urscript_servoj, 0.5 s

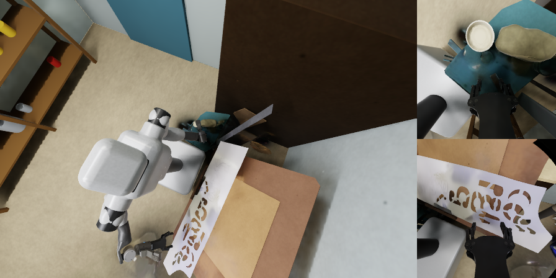R joints -30 8 51 -97 -6 7 71, 248 -434 351, 74 30 -60, 36 -93 -2, 72. L joints 14 -7 -25 -68 -84 -20 54, 120 354 67, -16 21 -97, 79 61 0, 53. Camera 295 114 1492, -7 16 -99, 92 38 0
servoj([-0.5196, 0.1442, 0.8929, -1.7015, -0.1095, 0.1276, 1.2419]) # right
rq_move(0) # right
servoj([0.2442, -0.1285, -0.4315, -1.1914, -1.4691, -0.3486, 0.9510]) # left
rq_move(70) # left

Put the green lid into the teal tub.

servoj([0.2895, -0.0310, -0.4360, -1.1120, -1.5962, -0.2892, 0.8629]) # left
rq_move(66) # left
